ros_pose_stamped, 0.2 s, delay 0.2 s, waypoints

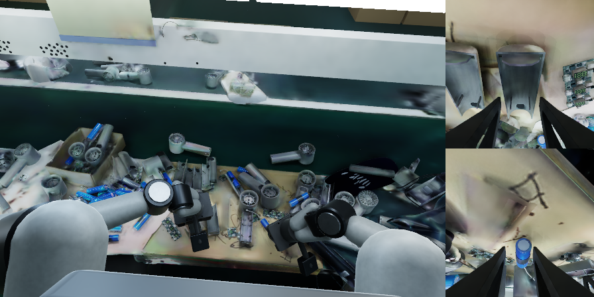R 354 -129 20, 35 24 -91, -56 83 0, 32. L 383 110 18, 25 8 -97, -35 94 -1, 45. Camera -24 10 758, 68 3 -73, 8 -100 3
right_pose: {position: {x: 0.3543, y: -0.1291, z: 0.0199}, orientation: {x: -0.287, y: 0.933, z: 0.065, w: 0.206}}
right_gripper: {position: 0.0320}
left_pose: {position: {x: 0.3832, y: 0.1097, z: 0.0184}, orientation: {x: -0.175, y: 0.976, z: 0.017, w: 0.129}}
left_gripper: {position: 0.0451}

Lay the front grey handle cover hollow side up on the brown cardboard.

right_pose: {position: {x: 0.3562, y: -0.1270, z: 0.0159}, orientation: {x: -0.287, y: 0.933, z: 0.071, w: 0.204}}
right_gripper: {position: 0.0319}
left_pose: {position: {x: 0.3838, y: 0.1100, z: 0.0189}, orientation: {x: -0.174, y: 0.976, z: 0.017, w: 0.129}}
left_gripper: {position: 0.0464}
